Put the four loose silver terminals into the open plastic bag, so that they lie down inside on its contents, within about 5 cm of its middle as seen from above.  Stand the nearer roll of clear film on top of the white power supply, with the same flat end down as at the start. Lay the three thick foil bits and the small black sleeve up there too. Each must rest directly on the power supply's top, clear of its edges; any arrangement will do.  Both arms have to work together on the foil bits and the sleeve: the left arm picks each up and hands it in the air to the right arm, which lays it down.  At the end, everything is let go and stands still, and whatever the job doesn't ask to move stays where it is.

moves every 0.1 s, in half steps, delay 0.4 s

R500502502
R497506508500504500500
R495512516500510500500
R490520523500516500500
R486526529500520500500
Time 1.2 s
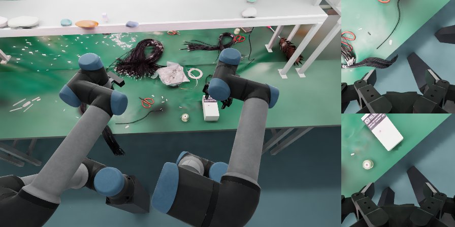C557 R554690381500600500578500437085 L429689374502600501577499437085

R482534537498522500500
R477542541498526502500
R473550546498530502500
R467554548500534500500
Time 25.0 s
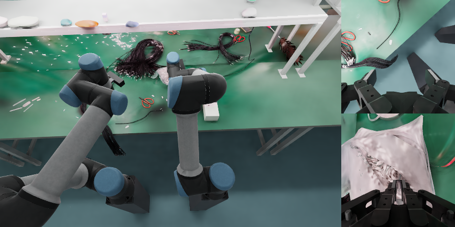C557 R500750483498593537524537410008 L429689374502600501577499437085

hold
hold
R498476500
R498418500
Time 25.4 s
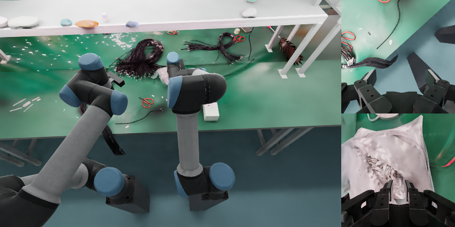C557 R500750483498593537524537410021 L429689374502600501577499437085

R498348494
R499302484
R500306472
R500358476
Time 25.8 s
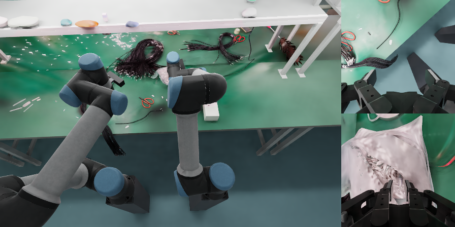C557 R500748483498593537524536410021 L429689374502600501577499437085

R499430486
R498478498
R498496500
R498496502
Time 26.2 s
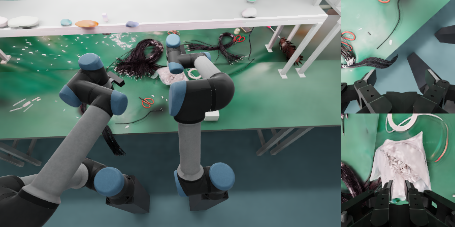C557 R501717480498593537524536410021 L429689374502600501577499437085

R498496502
R498496502
hold
hold
R500500498500498498500
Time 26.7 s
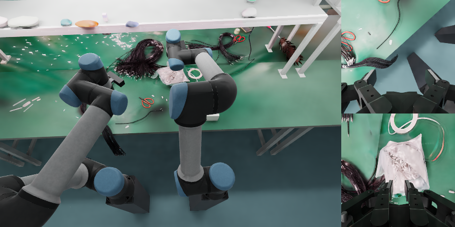C557 R501711479498593537524537410021 L429689374502600501577499437085

R498510494498492496500
R495522488494482494500
R491538481493474490500
R488552473491464487500
R486564465489458485500
R485572459485450485500
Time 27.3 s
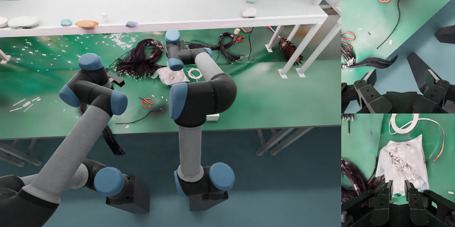C557 R500712478498593537528536411021 L429689374502600501577499437085

R483578455485446483500
R483582449483440483500
R484586445483438483500
R484586441481436485500
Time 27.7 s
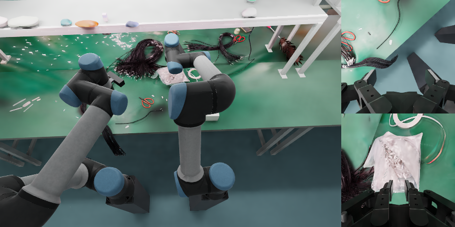C557 R498721473498595530553527420021 L429689374502600501577499437085

R484586439483434487500
R486582439483434489500
R488578439483436491500
R488572439482440493500
